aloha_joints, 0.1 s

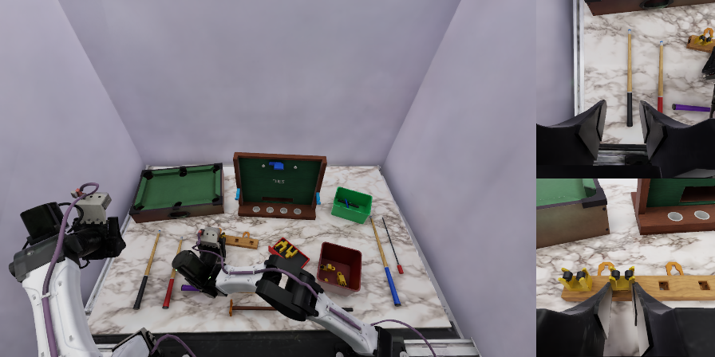R joints 68 147 104 12 76 28, 356 156 41, 98 -17 -13, -17 -99 3, 27. L joints 35 61 66 -55 24 25, 241 410 223, 70 2 -71, 3 -100 0, 41. Camera -96 -5 840, 68 -2 -73, -2 -100 1
[0.613, 1.066, 1.152, -0.959, 0.412, 0.433, 0.46, 1.192, 2.564, 1.820, 0.213, 1.331, 0.489, 0.30]

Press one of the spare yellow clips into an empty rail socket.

[0.613, 1.066, 1.152, -0.959, 0.412, 0.433, 0.47, 1.193, 2.584, 1.818, 0.215, 1.331, 0.481, 0.00]
